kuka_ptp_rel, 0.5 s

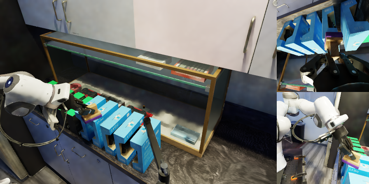R joints 84 70 -100 -153 96 145 -34, 440 -258 232, 46 -54 -71, 77 64 1, 23. Camera -252 -552 793, 83 8 -56, 6 -100 -6

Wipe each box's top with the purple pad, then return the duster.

PTP_REL {A1 -14.94, A2 -0.71, A3 5.22, A4 14.13, A5 0.01, A6 -0.53, A7 0.43}
GRIP(0.0)
